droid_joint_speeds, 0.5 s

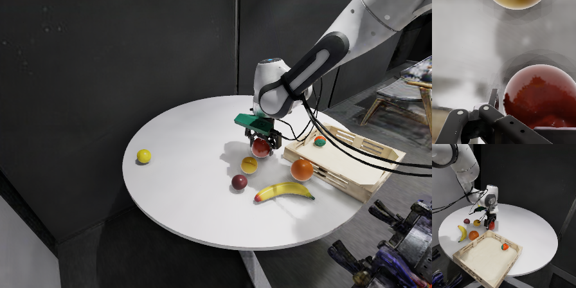R joints -11 49 12 -95 -15 142 90, 673 2 17, 0 0 -100, 98 19 0, 87. Camera 207 530 533, 68 -46 -57, -58 -81 -4

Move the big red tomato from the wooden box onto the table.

[0.00, 0.00, 0.00, 0.00, 0.00, 0.00, 0.00, 0.00]
